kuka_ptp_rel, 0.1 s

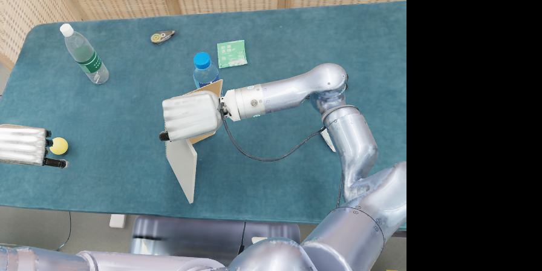R joints 39 -104 87 -62 136 86 48, 317 -9 244, 5 35 -94, -51 82 28, 5, tips -16 104 102, -36 117 130, -33 84 76, -47 88 63, -61 83 52. L joints -51 -49 27 -72 139 88 -4, 255 315 194, 0 10 -100, -3 -99 -10, 81, tips 4 83 129, 19 153 144, 24 80 83, 42 84 81, 55 82 65. Camera 3 -198 858, 43 19 -88, 10 -98 -16

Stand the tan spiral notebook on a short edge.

R: PTP_REL {A1 -0.28, A2 0.28, A3 -0.28, A4 -0.98, A5 -0.93, A6 -0.69, A7 -0.05}
R: GRIP(0.0)
L: GRIP(80.0)
